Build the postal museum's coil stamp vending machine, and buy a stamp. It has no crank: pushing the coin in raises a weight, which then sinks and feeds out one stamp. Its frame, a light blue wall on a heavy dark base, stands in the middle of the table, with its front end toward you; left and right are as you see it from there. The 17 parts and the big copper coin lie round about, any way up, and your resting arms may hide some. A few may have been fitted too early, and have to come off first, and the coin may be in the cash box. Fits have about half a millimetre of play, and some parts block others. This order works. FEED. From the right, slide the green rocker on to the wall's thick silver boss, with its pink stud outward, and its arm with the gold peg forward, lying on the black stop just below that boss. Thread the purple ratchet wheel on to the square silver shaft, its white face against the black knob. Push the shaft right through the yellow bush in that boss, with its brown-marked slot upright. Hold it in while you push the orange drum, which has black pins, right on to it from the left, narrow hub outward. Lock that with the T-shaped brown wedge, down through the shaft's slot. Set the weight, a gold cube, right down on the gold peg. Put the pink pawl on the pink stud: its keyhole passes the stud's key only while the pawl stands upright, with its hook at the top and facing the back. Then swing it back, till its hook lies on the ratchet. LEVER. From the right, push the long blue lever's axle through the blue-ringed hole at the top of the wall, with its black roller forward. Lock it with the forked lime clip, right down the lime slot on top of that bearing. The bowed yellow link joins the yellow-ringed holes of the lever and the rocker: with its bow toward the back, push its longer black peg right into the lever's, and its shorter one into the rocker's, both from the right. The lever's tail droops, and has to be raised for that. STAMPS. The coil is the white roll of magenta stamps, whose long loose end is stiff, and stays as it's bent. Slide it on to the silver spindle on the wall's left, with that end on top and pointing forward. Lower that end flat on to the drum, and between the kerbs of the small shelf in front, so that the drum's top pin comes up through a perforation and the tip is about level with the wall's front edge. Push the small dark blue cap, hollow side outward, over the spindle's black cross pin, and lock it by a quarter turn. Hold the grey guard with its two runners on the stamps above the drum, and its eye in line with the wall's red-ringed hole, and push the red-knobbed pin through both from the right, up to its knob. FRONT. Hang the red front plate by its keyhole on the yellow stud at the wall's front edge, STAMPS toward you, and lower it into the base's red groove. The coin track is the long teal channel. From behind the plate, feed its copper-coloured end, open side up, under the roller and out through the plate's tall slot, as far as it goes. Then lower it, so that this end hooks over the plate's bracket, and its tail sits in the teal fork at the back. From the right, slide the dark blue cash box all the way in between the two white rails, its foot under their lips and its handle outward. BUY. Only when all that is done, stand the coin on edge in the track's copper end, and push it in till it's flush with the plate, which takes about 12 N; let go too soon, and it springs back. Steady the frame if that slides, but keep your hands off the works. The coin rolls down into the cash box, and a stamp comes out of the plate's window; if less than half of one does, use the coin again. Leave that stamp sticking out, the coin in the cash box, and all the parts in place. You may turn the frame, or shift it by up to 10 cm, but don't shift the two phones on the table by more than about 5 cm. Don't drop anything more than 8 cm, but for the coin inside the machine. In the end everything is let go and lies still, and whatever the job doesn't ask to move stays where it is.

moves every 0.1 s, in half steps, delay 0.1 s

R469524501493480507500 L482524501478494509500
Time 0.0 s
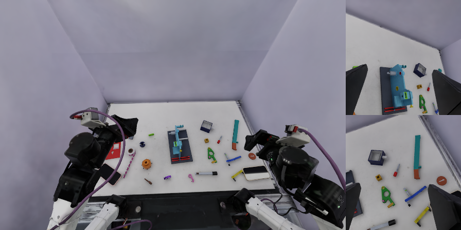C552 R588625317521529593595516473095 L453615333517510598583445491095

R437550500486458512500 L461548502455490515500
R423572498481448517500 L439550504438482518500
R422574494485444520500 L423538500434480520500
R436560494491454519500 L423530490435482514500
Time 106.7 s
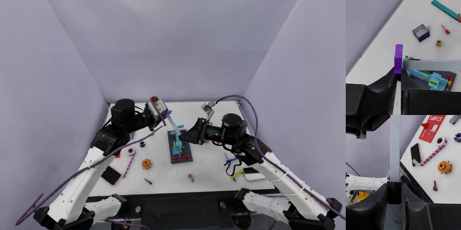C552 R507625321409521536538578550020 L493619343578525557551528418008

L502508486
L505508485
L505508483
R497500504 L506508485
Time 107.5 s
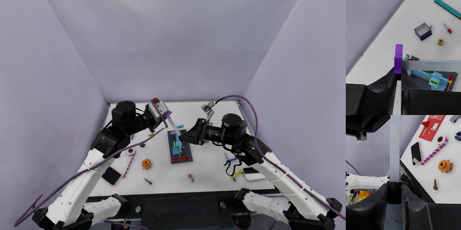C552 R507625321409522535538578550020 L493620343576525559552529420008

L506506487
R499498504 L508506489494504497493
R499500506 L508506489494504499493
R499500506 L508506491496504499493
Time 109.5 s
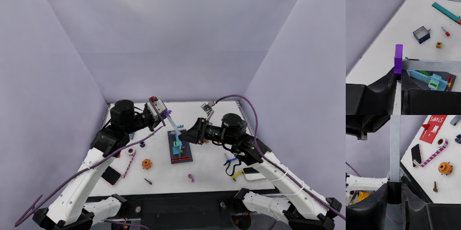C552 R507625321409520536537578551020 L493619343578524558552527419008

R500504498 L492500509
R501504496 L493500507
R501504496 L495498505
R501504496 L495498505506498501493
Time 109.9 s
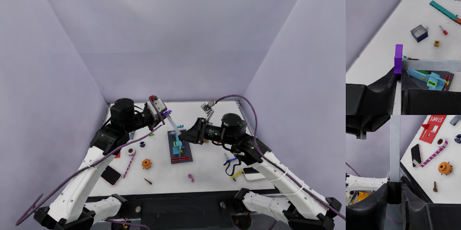C552 R507625321409521536538578551020 L493619343579525556550526417008

R501504496 L494494509506496501493
R501504494 L494492509506496499493
R501504496 L494492509506496499493
R501504494 L495494507506496499493
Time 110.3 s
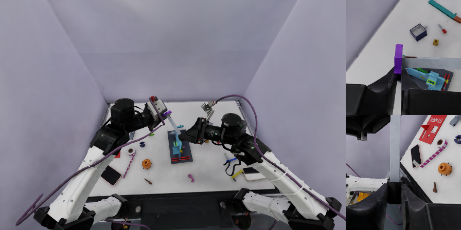C552 R507625322409520536538577551020 L493620343579526555550526417008

R503504496 L495494507506496499493
R501504496 L497494508504496499493
R501504496 L497496506
R501504494 L497498506
R501504496 L497502504
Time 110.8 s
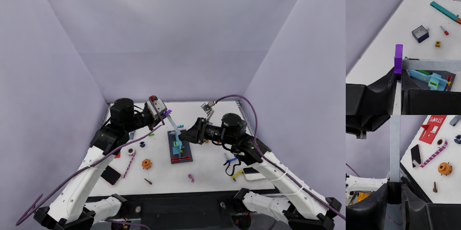C552 R507625322409521536538577551020 L493619344579524556550528418008

R502504498 L496502501
hold
hold
hold
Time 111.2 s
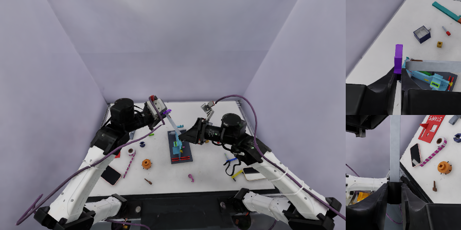C552 R507625321409522536538578550020 L493619345578524557551528419008

hold
hold
hold
hold
L500504498
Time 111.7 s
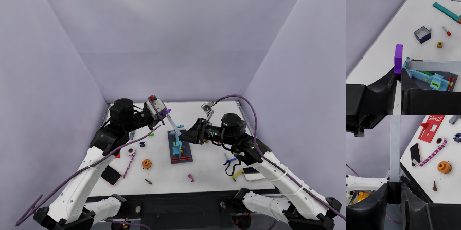C552 R507625321409522536538578550020 L493618344578523558551528419008

L502504498
L500504498500500500493
L500506498501502496493
L502506498503502494493
L502498500506502491493
L506486501508504489493
L508482499508506487493
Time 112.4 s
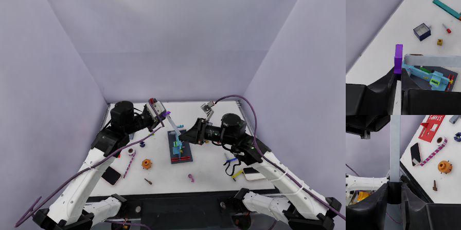C552 R507626321409522536538578550020 L492622344578524558552528419008

L509480497508506485493
L511484496508508485493
L511482496508508485493
L511480496508508485493
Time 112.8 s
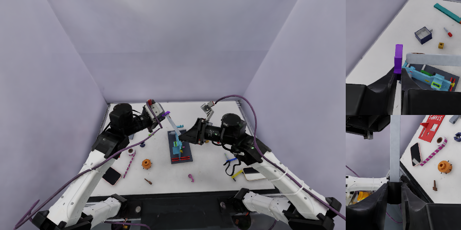C552 R507626321409522536538578550020 L491622345579520559553528420008

L511480496508508485493
L511482494508508485493
L511482496508510487493
L511482496508510487493
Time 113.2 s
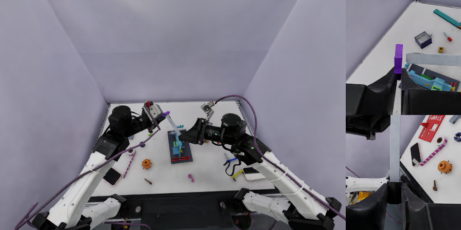C552 R507626321409522536538578550020 L492622345580515558553528420008

L511482496508510487493
L511486494506508487493
L509486491506508487493
L509482493506508487493
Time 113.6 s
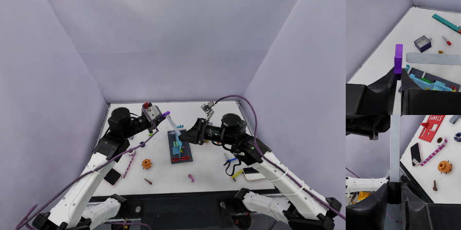C552 R507625321409522536538578550020 L492622345581511557553528420008

L509482493506508489493
L509482495506508491493
L509484493503506492493
L507486495503506494493
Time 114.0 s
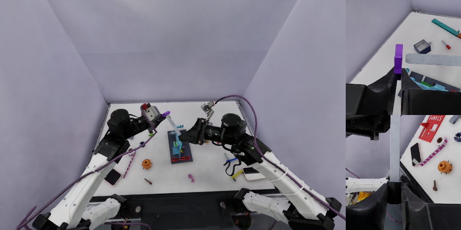C552 R507625321409522536538578550020 L492622345582507557553528420008

L507490495501504496493
L505494497
hold
hold
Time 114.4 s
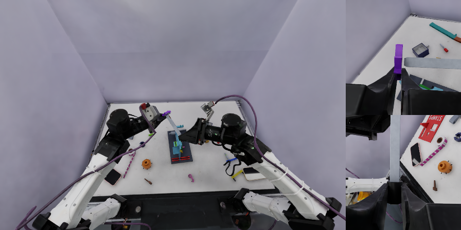C552 R507625321409522536538578550020 L493620344583505555552527419008

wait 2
L500498498
L499496496498502498493
L501496492
L504496490
L504498488
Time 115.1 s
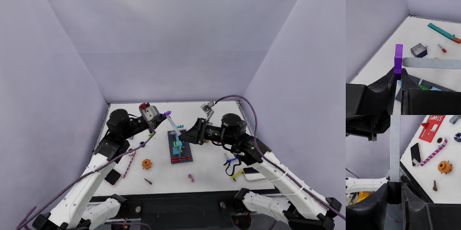C552 R507625321409521536538578550020 L493620344584505554551526418008

L504498488
L504502490
L506506491
L508508491
